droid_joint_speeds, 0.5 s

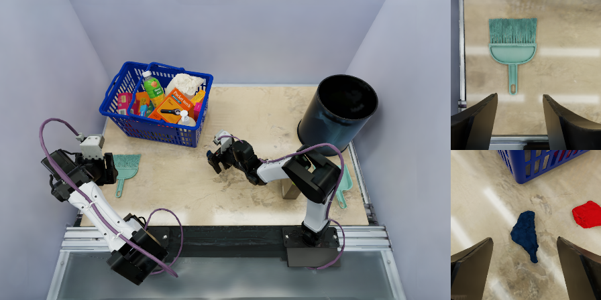R joints 46 107 43 40 -3 -2, 318 37 63, 59 70 -41, 76 -65 0, 80. L joints 48 49 49 -55 31 37, 187 406 192, 71 1 -71, 1 -100 0, 55. Camera -163 9 978, 48 -1 -88, 0 -100 1

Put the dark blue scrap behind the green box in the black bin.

[-0.01, 0.00, 0.00, -0.01, -0.02, 0.00, 0.10, 0.00, 0.00, 0.00, 0.00, 0.00, 0.00, 0.38]
